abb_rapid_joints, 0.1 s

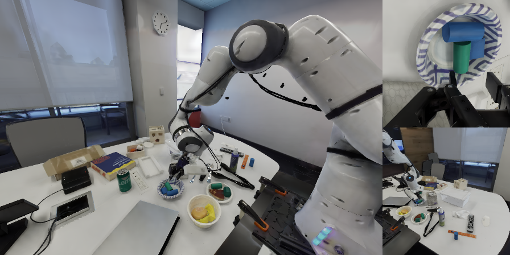R joints 16 45 0 -113 121 169 -88, 575 135 93, 39 29 -88, 20 90 38, 43. Camera 85 490 611, 68 -65 -34, -68 -73 4
MoveAbsJ [15.7,45.1,0.2,-112.8,120.8,169.2,-87.9], vmax, fine, tool0;
g_MoveTo 43.5;

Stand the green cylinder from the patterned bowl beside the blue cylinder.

MoveAbsJ [18.9,48.4,-2.4,-109.4,125.0,170.4,-91.5], vmax, fine, tool0;
g_MoveTo 42.8;
